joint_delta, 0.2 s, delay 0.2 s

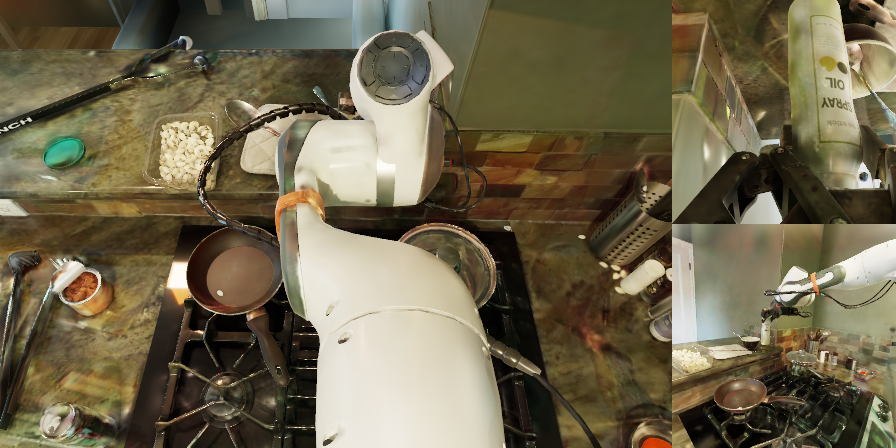R joints -19 15 18 -94 -8 150 5, 795 -41 361, 66 -3 -75, 5 100 1, 51. Camera 230 0 875, 54 4 -84, 6 -100 -1

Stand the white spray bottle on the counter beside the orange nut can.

R497492501494503504495460
